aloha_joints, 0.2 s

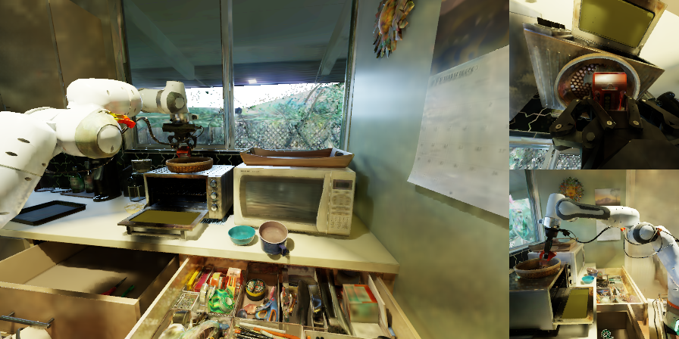R joints 5 30 19 -52 -4 99 -17, 725 231 584, 23 17 -96, -59 81 1, 57. Camera 25 -580 689, 86 48 -19, 49 -87 0
[0.082, 0.531, 0.323, -0.908, -0.075, 1.721, -0.296, 0.65]

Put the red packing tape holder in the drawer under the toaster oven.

[0.051, 0.391, 0.331, -1.116, -0.051, 1.784, -0.282, 0.20]
